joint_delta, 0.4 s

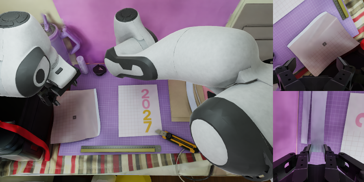R joints 22 46 8 -86 -12 137 72, 652 43 60, 11 1 -99, -98 -15 -11, 26. L joints 20 -7 -26 -144 -4 138 72, 449 261 176, 0 0 -100, -87 50 0, 85. Camera 154 2 757, 47 0 -88, 2 -100 1

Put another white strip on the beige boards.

R493496504490501506490474
